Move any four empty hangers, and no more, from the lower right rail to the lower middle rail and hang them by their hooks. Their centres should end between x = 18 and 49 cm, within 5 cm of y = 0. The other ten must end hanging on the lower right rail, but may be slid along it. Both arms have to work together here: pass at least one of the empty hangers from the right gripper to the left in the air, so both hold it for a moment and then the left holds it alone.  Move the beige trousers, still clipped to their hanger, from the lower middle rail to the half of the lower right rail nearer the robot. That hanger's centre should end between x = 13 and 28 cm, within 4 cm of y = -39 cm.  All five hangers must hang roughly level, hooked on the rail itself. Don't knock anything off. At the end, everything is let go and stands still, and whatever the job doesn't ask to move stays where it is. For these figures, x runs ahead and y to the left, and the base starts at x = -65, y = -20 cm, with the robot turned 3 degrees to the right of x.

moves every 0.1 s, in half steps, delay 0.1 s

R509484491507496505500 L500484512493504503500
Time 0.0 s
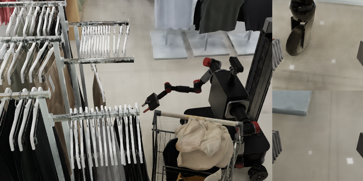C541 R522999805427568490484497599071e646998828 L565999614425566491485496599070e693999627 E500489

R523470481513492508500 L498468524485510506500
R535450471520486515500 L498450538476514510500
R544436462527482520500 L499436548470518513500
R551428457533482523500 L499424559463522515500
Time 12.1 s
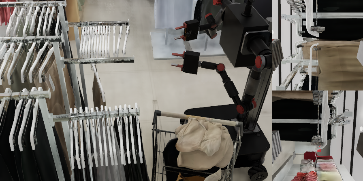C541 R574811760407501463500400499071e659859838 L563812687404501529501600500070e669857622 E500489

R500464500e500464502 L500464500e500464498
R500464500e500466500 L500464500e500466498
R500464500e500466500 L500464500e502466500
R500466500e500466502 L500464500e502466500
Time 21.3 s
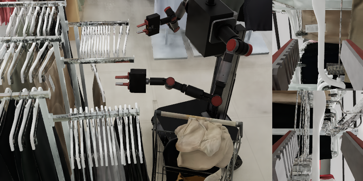C541 R508800754415500447500400500038e584849844 L476800617400500503500600501037e619823602 E500532

R496498499e511502491 L491494501
hold
hold
hold
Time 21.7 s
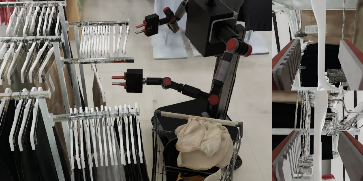C541 R507801753415500447500400500034e584849843 L473800617400500503500600501035e615822603 E500532

hold
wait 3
L478502501
L457502503
R478496509 L446498503
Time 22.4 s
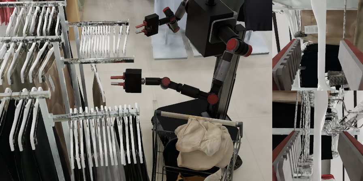C541 R507800754415500447500400499034e583849844 L470800617400500503500600501035e613821604 E500532

R457496521499498502500 L442498502
R451496521 L450498498
R453498514 L459496497
R456496506 L463494492
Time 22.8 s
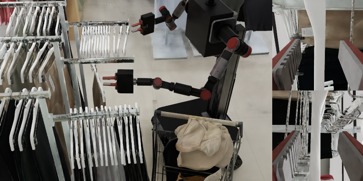C541 R499800757416499446501400500034e578847848 L459801617400501503501600501035e604818609 E500532

R456498504 L463496490
R476498503500500500466 L479496495502502501466
R493498502500500500466 L495494503502502501465
R500500500500500500476 L500498500500500500475
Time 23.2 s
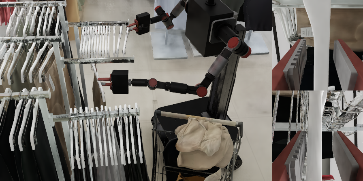C541 R492800758415500447501400499019e573845849 L454801616400500504500600501019e599815612 E500532

R500500500500500500487e508502494 L501500498500500500488
R500498500500500500488 L500498500500500500488
R500500500499500497488 L500498500500500500488
R500486500 L500486500
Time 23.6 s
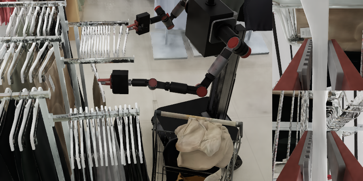C541 R492800758415500447501400499013e573846849 L454801616400501504501600500013e599814611 E500532

R502474501 L500472500
R500468500 L500466500
R500468500 L500464500
R500480500 L500480500
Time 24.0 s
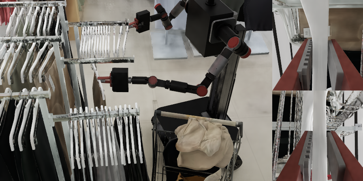C541 R492795758415501447500400499013e569845847 L454796616400501504501600499013e598812609 E500532

R501494498 L500492500
hold
hold
hold
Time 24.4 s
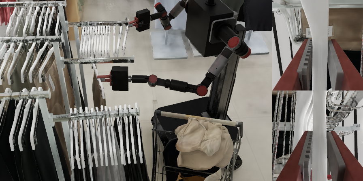C541 R492794758415500447500400499013e568845845 L454795616400501504501600499013e598810608 E500532

hold
hold
hold
hold
